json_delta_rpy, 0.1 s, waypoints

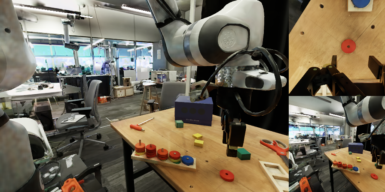R 458 -188 98, 1 0 -100, 87 50 0, 54. Camera 62 -307 319, 63 74 -21, 76 -65 -2

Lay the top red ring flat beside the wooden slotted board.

{"arm": {"position": {"x": 3.9, "y": -1.1, "z": 0.5}, "rotation": {"roll": -0.1, "pitch": 0.2, "yaw": -0.2}}}
